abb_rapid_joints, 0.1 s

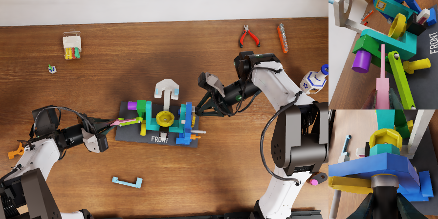R joints 4 117 86 -74 -54 -75, 329 -93 128, -21 80 -57, 88 -10 -46, 22. L joints 17 89 37 -15 71 112, 300 174 124, 39 -87 -30, -73 -10 -68, 11. Camera 33 35 906, 36 -2 -93, -4 -100 1
T_ROB_R: MoveAbsJ [3.8,117.0,85.6,-74.0,-53.7,-75.4], vmax, fine, tool0;
T_ROB_R: g_MoveTo 21.8;
T_ROB_L: MoveAbsJ [16.5,88.8,37.4,-15.0,70.5,112.5], vmax, fine, tool0;
T_ROB_L: g_MoveTo 11.0;

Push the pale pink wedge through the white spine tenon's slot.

T_ROB_R: g_MoveTo 9.0;
T_ROB_L: MoveAbsJ [12.1,93.8,30.9,1.7,73.9,113.7], vmax, fine, tool0;
T_ROB_L: g_MoveTo 0.0;
